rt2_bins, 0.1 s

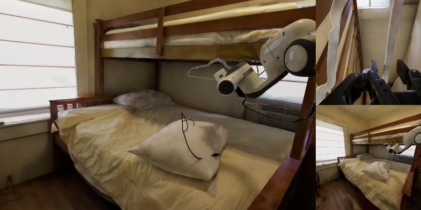R 708 -550 461, 41 -91 2, 4 -1 -100, 37. Camera 162 569 538, 71 -67 -21, -68 -73 6

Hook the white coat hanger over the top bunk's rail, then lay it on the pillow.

0 128 128 128 128 128 128 255
